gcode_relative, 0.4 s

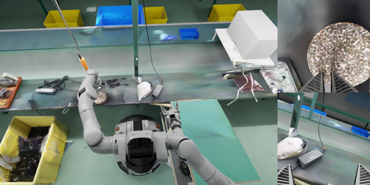R 363 -261 189, 93 -1 -36, 11 -94 31, 119. L 621 402 -5, 2 16 -99, -100 9 -1, 13. Camera -179 12 1275, 53 -2 -85, -5 -100 0

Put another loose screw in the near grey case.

T2 G91 G1 X0.2 Y0.9 Z-0.8 A-0.3 B-0.1 C0.1 S0.0
